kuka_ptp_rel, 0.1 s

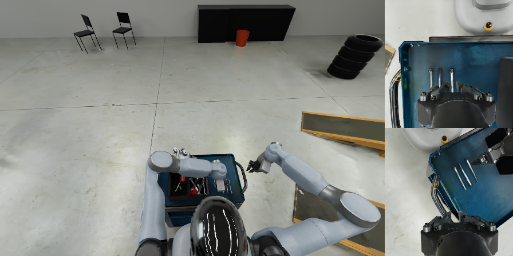R joints -108 -20 73 102 1 35 -60, 452 -328 166, 15 19 -97, 46 85 24, 17. L joints 140 87 -93 -92 -6 -3 50, 387 -158 41, 4 -23 -97, -1 97 -23, 17. Camera -44 59 1158, 68 -1 -74, -2 -100 -1

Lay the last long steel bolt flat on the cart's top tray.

R: GRIP(18.0)
L: PTP_REL {A1 -1.80, A2 -0.92, A3 -1.28, A4 -1.35, A5 -0.68, A6 -0.68, A7 1.99}
L: GRIP(18.0)
